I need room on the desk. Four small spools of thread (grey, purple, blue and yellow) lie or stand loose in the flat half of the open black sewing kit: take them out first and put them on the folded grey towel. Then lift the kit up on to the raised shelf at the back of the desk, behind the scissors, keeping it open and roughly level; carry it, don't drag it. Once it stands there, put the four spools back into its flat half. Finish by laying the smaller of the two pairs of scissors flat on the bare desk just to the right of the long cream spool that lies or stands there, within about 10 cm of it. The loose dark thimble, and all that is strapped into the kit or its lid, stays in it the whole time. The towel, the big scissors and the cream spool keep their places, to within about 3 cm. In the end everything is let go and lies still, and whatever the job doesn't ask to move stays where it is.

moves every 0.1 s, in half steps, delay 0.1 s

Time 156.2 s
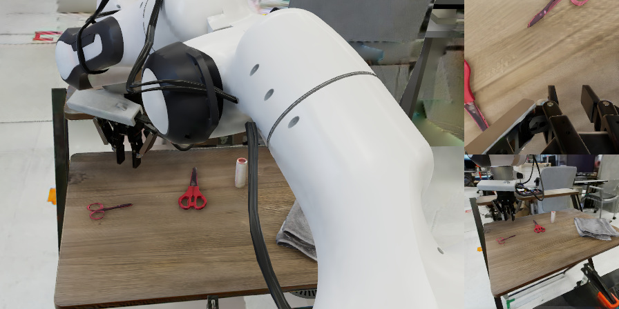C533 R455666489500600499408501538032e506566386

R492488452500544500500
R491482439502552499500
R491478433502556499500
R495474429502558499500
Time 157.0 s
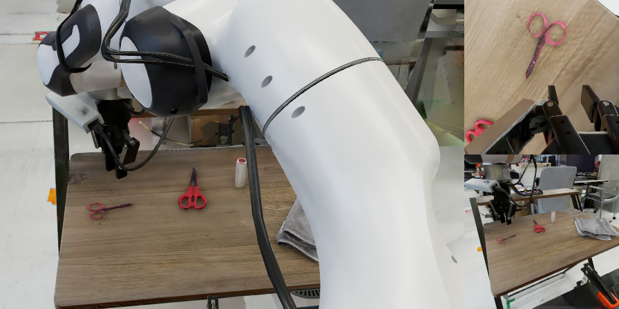C533 R451664477500600498435502576032e502554380

R505490448504536500500
R504492451504536500500
R505494457504528500500
R505496464503524501500
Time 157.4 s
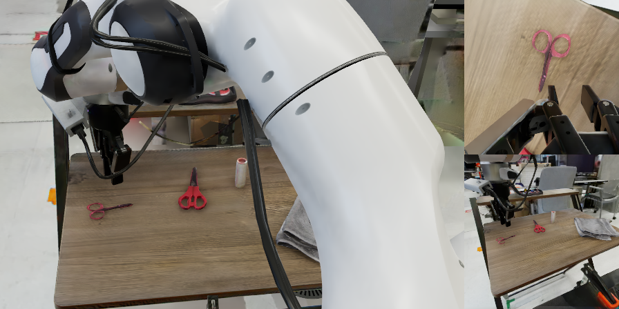C533 R450664472501600498448502585032e500549377

R507500469503524501500
R506504472503524501500
R505506474505524502500
R502508473505524502500
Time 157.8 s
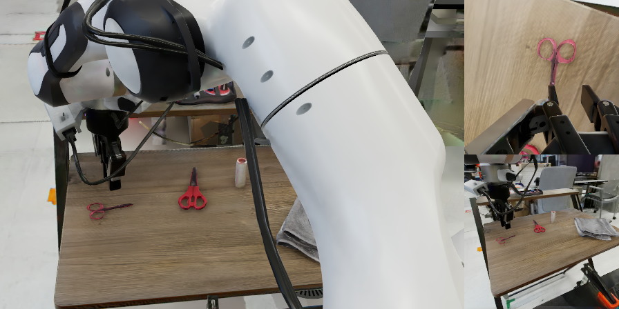C533 R450665469501600497459503591032e499547375

R504502477504518500500
R505496479504512500500
R505492485504508500500
R506490487505506502500
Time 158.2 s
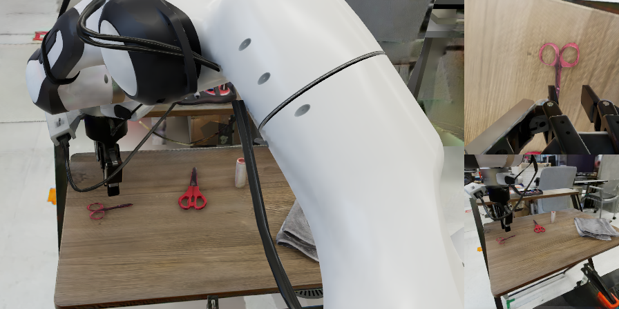C533 R450667468501600497464503593032e498547375

R506490487503504503500
R506490487
R506494483
R509500479
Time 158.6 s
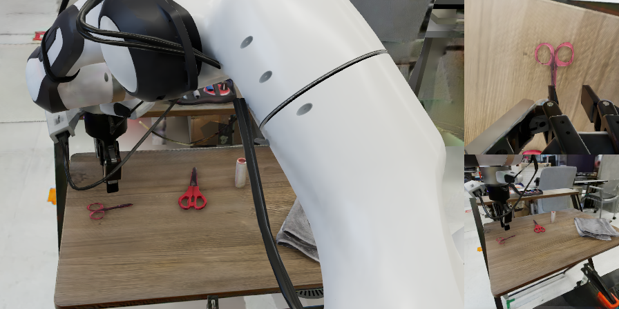C533 R450665469500600500465500594032e499546374

R509510479
R509514486
R506514493
R502508499
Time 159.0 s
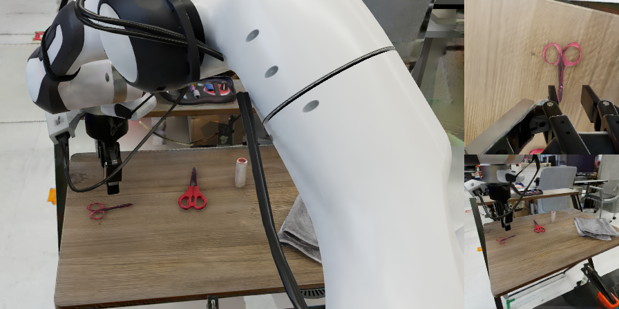C533 R451665466500600499466501594032e499543373

R497502503
R496500506
R496500506
R496500506
R496500506
R496500506
R496500506
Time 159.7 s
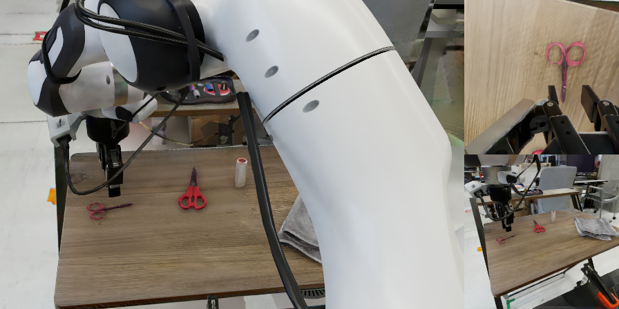C533 R451666466500600499466501594032e499543373

R498502505
R500502504
R501504502
R503504501
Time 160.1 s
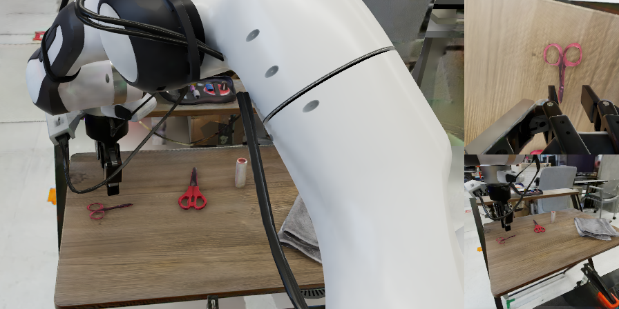C533 R450665466500600499466500594032e499543373

R503506501
R500504500
R500504500
hold
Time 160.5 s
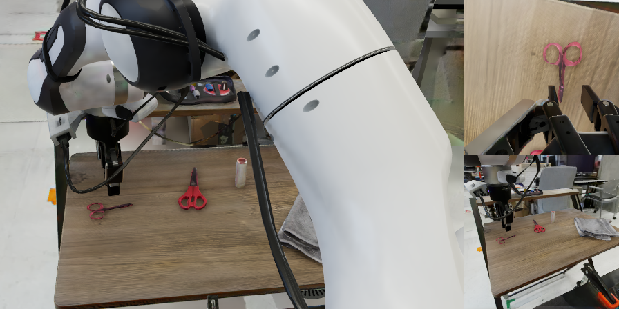C533 R451665466499600499466501594032e499543373

R500508500
R500512500
R498516501
R498518501502498499500
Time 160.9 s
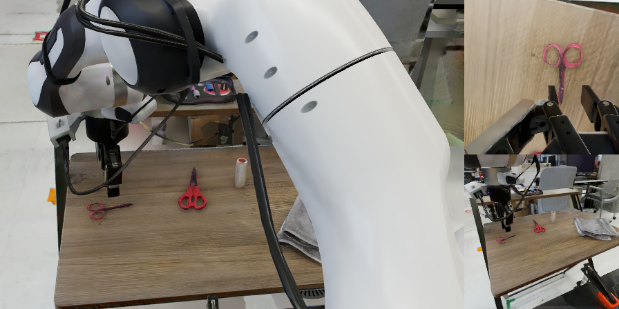C533 R450667466500600499466501594032e499544373

R497520503
R498514505
R498514507
R497514508503498501500
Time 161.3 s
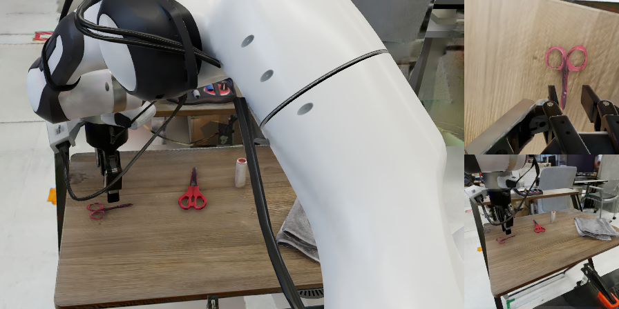C533 R450669466500600498466502594032e498546374

R497518508
R497520508
R497520508
R497520510
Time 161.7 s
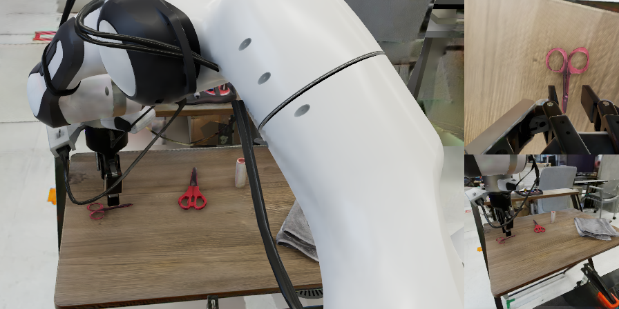C533 R450672466500600498466502594032e498548375

R497520510
R497520508
R497522508
R497516508
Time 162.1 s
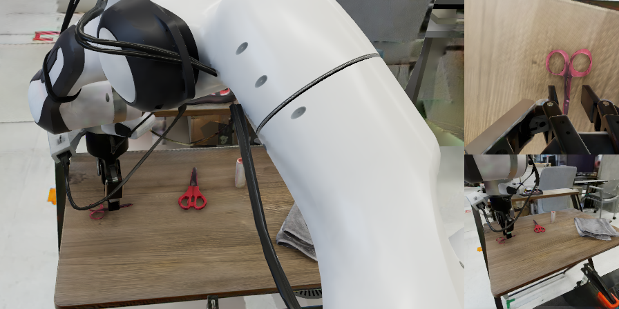C533 R450674466501600498465502594032e498549375

R497514508
R497514508
R497514508
R497514508
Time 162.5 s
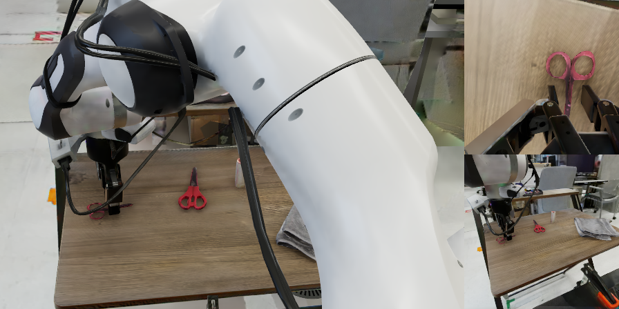C533 R450677466501600498465502594032e497551376

R500500500500500500500
hold
hold
hold
R500500500500500500468
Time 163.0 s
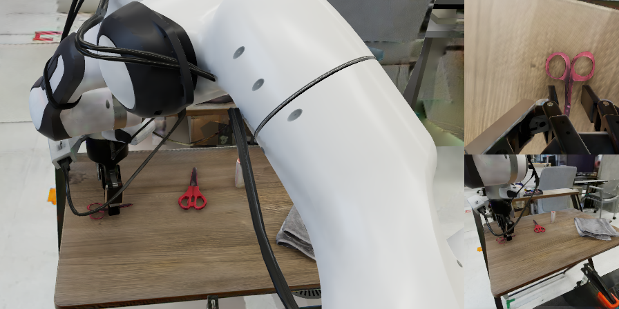C533 R450677466501600498465502594032e497551376

R500500500500500500468
R502500499500500500472
R501502497500500500481
R501502497500500500491
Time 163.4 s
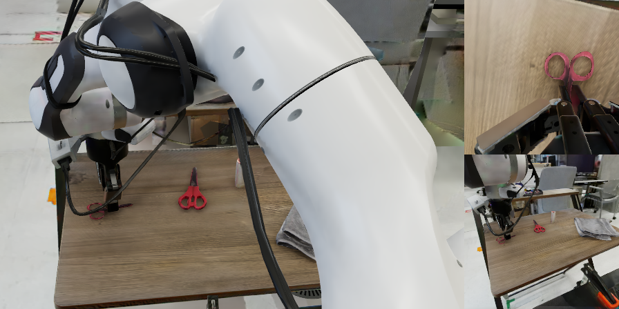C533 R450677466501600498465502594008e497551376

R501500497500500500493
R501500497500500500493
R501500497500500500493
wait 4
R501478497
R501456497
R506432500
R513412501
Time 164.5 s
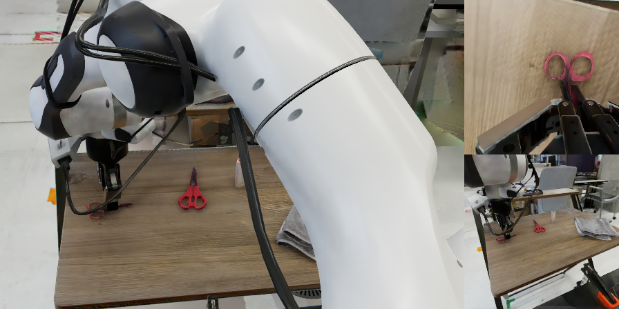C533 R450676466500600498465502594007e498550376

R534408504497494499493
R554414506497490497493
R577432510499482496493
R589450514499476496493
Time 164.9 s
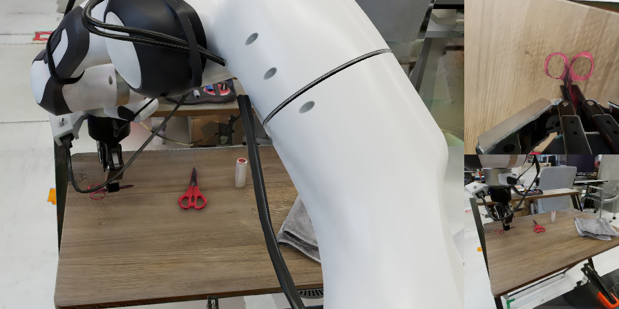C533 R452666469499600499464501593007e500545375

R600462514499470496493
R604468517499468496493
R600470519499466498493
R598470519500466500493
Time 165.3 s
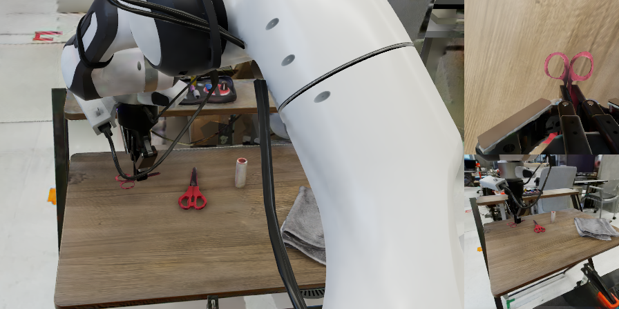C533 R465663473500600499453501588007e506541377

R594470521500466500493
R595468523500466500493
R568472514502472499493
R566472515502472499493
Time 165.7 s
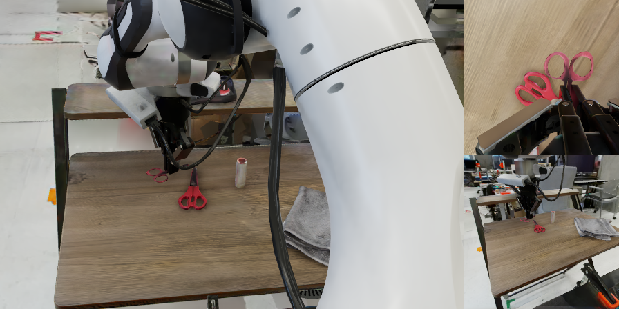C533 R480661478500600498441502580007e512539379

R569472516502470499493
R581472520502468499493
R566474515502474499493
R571474517501474502493
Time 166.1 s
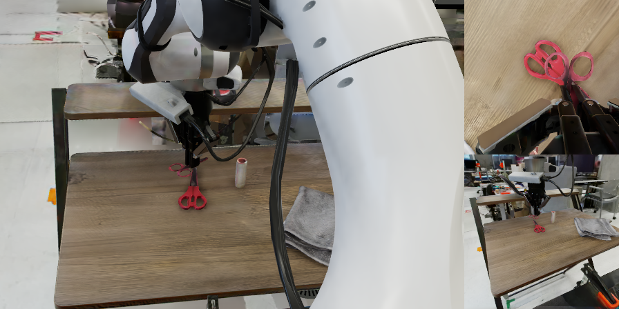C533 R490659482501600498431502572007e517538380

R575472520500472500493
R584472523502468499493
R567472517502474499493
R568472520502474499493
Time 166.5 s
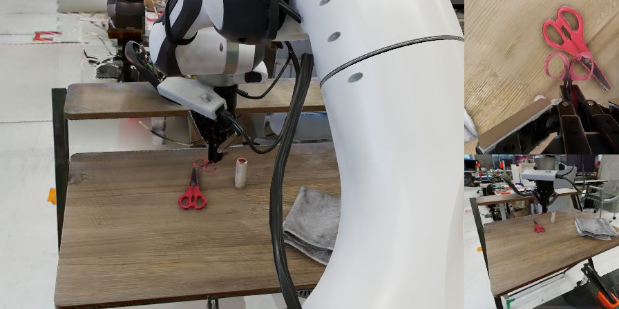C533 R501658486500600499423501564007e522538382

R571472521502472499493
R580470528502468499493
R565474522500474500493
R569472527500474500493
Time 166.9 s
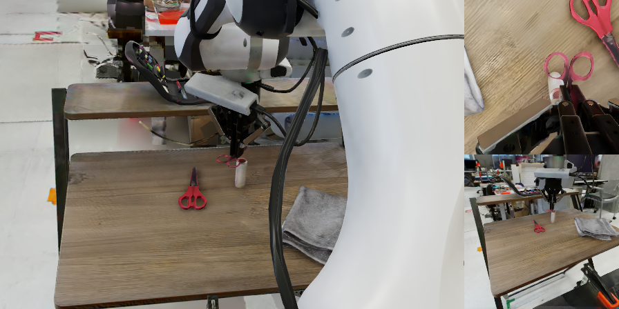C533 R511657489500600500416500554007e527537383

R573472527499472498493
R566474525499472498493
R569484527499472498493
R567496529499472498493
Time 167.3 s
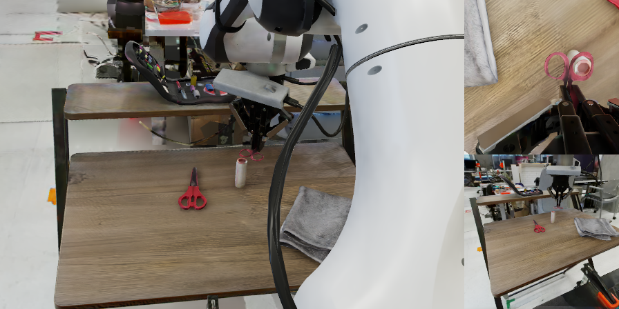C533 R522655492499600500410499544007e532538385

R555522525499478496493
R544544525499486496493
R527566519499490496493
R512576519499492498493
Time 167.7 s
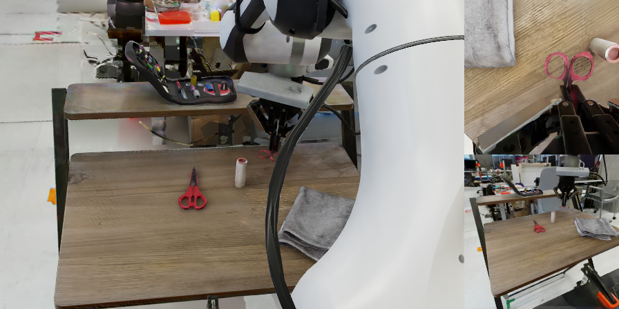C533 R530657494499600500407499537007e536540386

R504556520501494497493
R503550523503494497493e490544519
R503542525506494498493
R503538525506496498493
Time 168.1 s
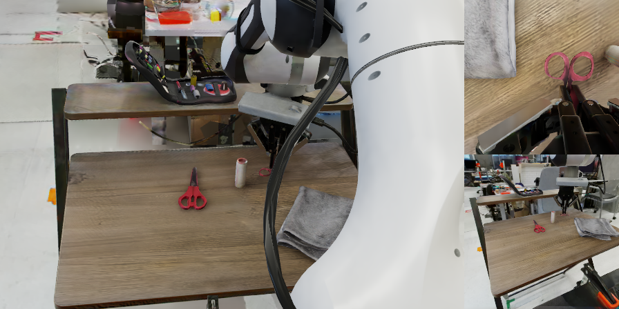C533 R531667493499600497407500536007e536546389

R503532525506496498493
R503528523506496498493
R503522523506496498493
R504518520506496498493
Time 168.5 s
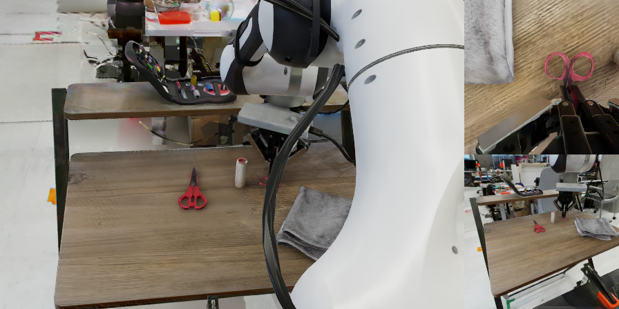C533 R531673493499600497407500536007e536549391

R504518520506496498493
R503518518506496498493
R503518518506496498493
R502512521506496498493
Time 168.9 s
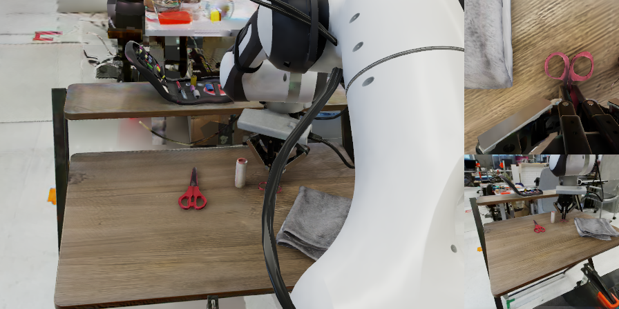C533 R531676493499600497407500536007e536551391

R502506521506496498493
R502500521506496500493
R502498521506496500493
R501500519506496498493
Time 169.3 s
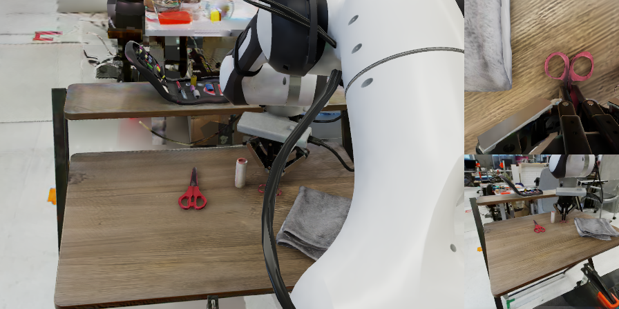C533 R531677493499600497407500536007e536552391

R503500518506496498493
R502500516
R503500512
R500500506
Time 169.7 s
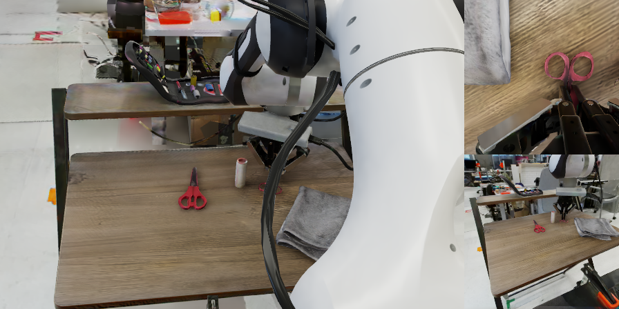C533 R531677495500600499406500534007e536552392

hold
hold
hold
hold
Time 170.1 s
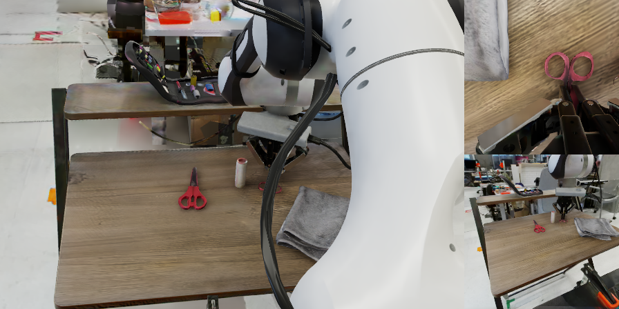C533 R531677496500600500406500534007e535553392

hold
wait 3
R499500498500502500519
R499500498500502500519
R499500498500502500518
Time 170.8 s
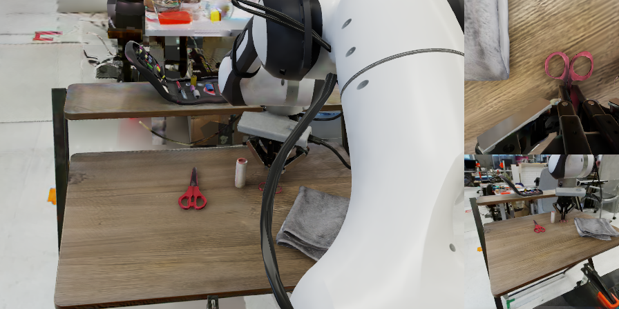C533 R531677496501600500406500534013e535553392

R499500498500502500509
hold
hold
hold
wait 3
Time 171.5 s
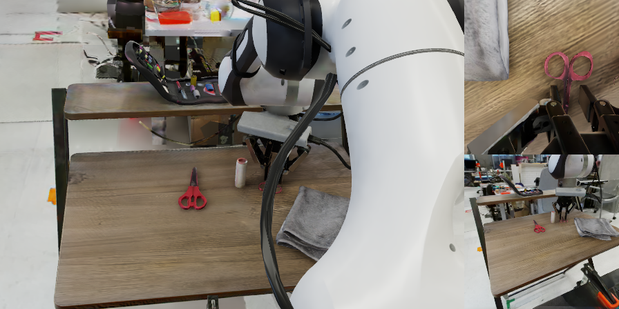C533 R531677496500600500406500534026e535553392

hold
R499476498
R499454498
R499418498
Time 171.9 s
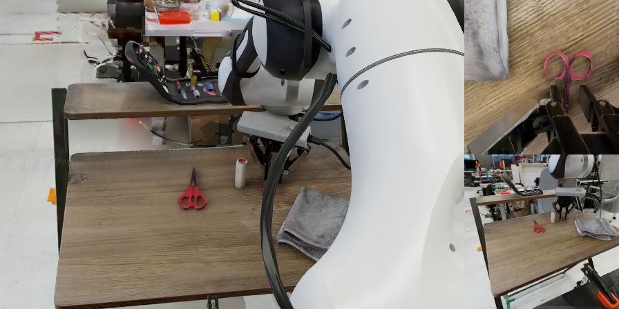C533 R531676496500600500406500535026e535552391

R500388496
R502382484
R503388471494498500500
R505404453491498499540
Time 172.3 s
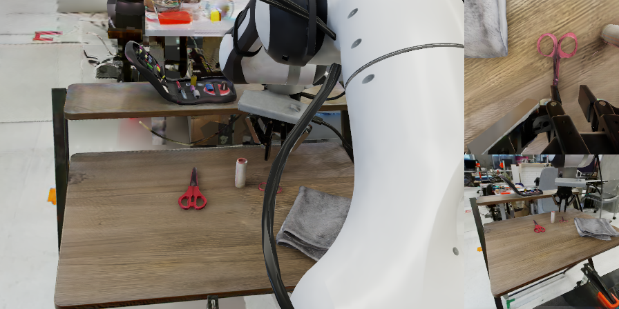C533 R531664499500600504406498535026e535547389

R506418439491498499540
R507432426490498497540
R509440415490498497540
R510446406492498497540
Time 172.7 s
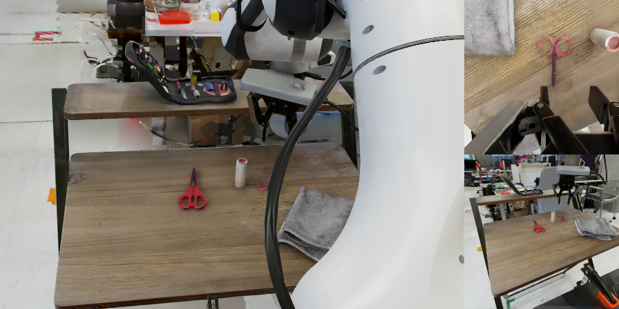C533 R531653495499600503407498535056e536537384

R510452406493498498531
R509456415495498498522
R509462425497496497513
R509468441
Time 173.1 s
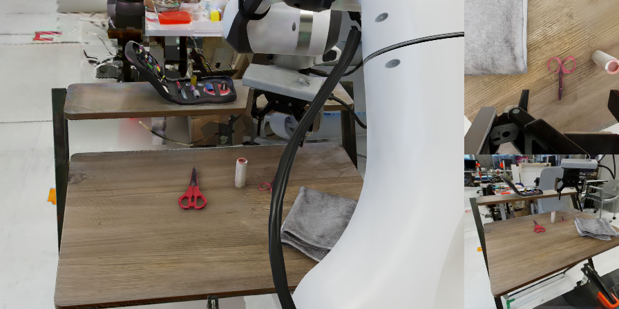C533 R531648486499600500407499536085e536529380

R508472450
R509476458
R509478462
R509478464
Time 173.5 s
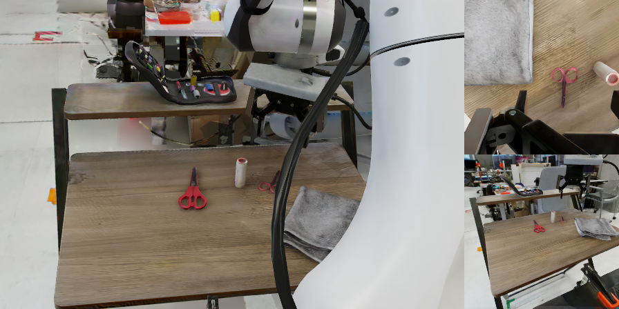C533 R531646481499600499407499536087e536525376

R508478467
R508478467
R509480473
R508482477
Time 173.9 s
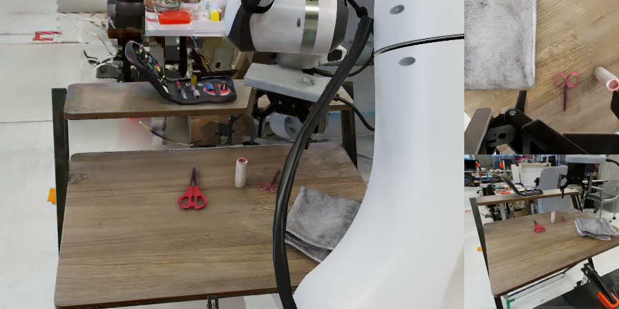C533 R531645478498600499407499536087e536522374

R508484482
R507486486
R508486488
R508488488
